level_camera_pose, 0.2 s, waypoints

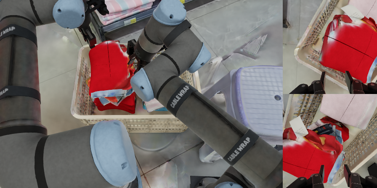R -35 666 401, -35 94 4, 51 22 -83, 42. L -213 647 508, 1 100 -2, 56 -2 -83, 42. Camera 1164, -1 92 40, 100 1 0
R491666350465594504551522417042 L447662377501600498556498417042

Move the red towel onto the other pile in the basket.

R492667355467594502566524429042 L444662373501600498571498429042
